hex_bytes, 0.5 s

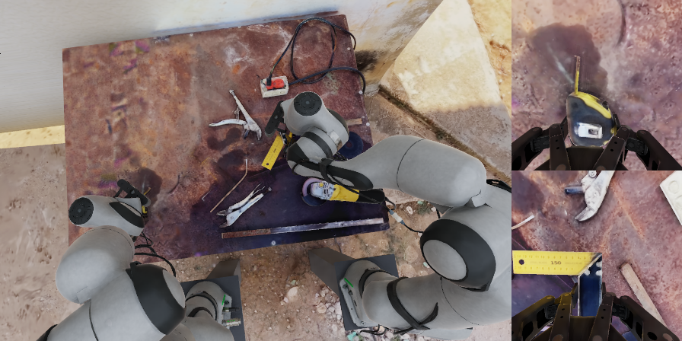R 135 1016 276, 1 100 -1, 45 0 89, 39. L -441 1067 21, 0 100 1, 79 1 -61, 68. Camera 1086, 0 99 16, 100 0 0

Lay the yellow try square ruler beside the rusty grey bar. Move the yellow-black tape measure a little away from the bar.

6968F48037FF7FC52DFFF8038088017F3804809ADE
